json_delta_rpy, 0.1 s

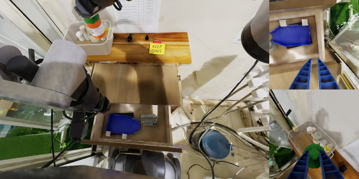R 532 217 195, 45 62 -65, 80 -60 -1, 22. L 231 192 0, 1 13 -99, 4 99 13, 14. Camera 135 -10 444, 39 13 -91, 10 -99 -9

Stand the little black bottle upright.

{"right": {"position": {"x": 2.3, "y": 2.9, "z": -1.1}, "rotation": {"roll": -0.1, "pitch": 0.0, "yaw": -0.1}, "grip": 0.00}, "left": {"position": {"x": -0.3, "y": -0.2, "z": -0.1}}}
